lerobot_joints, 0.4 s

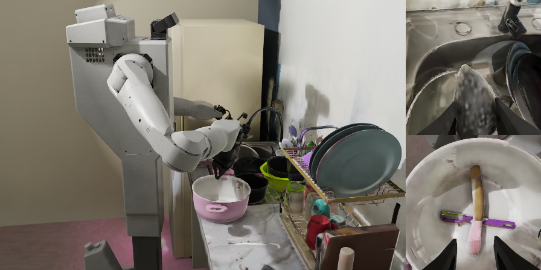R joints -56 -58 84 122 11 -3 80, 344 -134 174, -25 12 -96, 49 87 -2, 37. L joints -22 46 14 -93 47 32 8, 506 573 87, 74 -4 -67, 2 -100 7, 37. Torso joints -62. Base. Head 0 62. Camera 311 -1657 906, -2 94 -34, 100 2 0
{"right_j1.pos": -56.5, "right_j2.pos": -57.7, "right_j3.pos": 84.3, "right_j4.pos": 122.4, "right_j5.pos": 11.5, "right_j6.pos": -3.2, "right_j7.pos": 80.3, "right_grip.pos": 41, "left_j1.pos": -22.2, "left_j2.pos": 45.6, "left_j3.pos": 13.6, "left_j4.pos": -93.1, "left_j5.pos": 46.5, "left_j6.pos": 32.5, "left_j7.pos": 8.2, "left_grip.pos": 41, "t1.pos": -61.7, "forward.pos": 0.0, "left.pos": 0.0, "turn_left.pos": 0.0, "pan.pos": 0.0, "tilt.pos": 62.4}

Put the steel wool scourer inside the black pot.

{"right_j1.pos": -56.5, "right_j2.pos": -57.7, "right_j3.pos": 84.3, "right_j4.pos": 122.4, "right_j5.pos": 11.5, "right_j6.pos": -3.2, "right_j7.pos": 80.3, "right_grip.pos": 43, "left_j1.pos": -34.3, "left_j2.pos": 49.5, "left_j3.pos": 18.3, "left_j4.pos": -97.8, "left_j5.pos": 43.8, "left_j6.pos": 25.4, "left_j7.pos": 17.8, "left_grip.pos": 0, "t1.pos": -61.7, "forward.pos": 0.0, "left.pos": 0.0, "turn_left.pos": 0.0, "pan.pos": 0.0, "tilt.pos": 62.4}
